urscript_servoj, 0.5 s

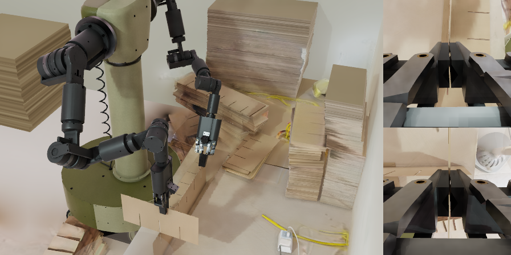R joints -67 45 84 -101 50 115 17, 389 -491 265, 1 0 -100, -6 -100 0, 1. L joints -110 -107 145 -64 -26 62 38, 386 -68 146, 1 -54 -84, -100 0 -1, 1. Camera 873 -1534 1388, -28 78 -56, 94 34 0
servoj([-1.1708, 0.7812, 1.4641, -1.7555, 0.8668, 2.0105, 0.2900]) # right
rq_move(251) # right
servoj([-1.9121, -1.8738, 2.5352, -1.1207, -0.4479, 1.0894, 0.6673]) # left
rq_move(251) # left

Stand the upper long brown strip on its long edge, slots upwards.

servoj([-1.2337, 0.7982, 1.4429, -1.6929, 0.8262, 1.8996, 0.2447]) # right
rq_move(255) # right
servoj([-1.9128, -1.8743, 2.5352, -1.1192, -0.4480, 1.0891, 0.6671]) # left
rq_move(255) # left
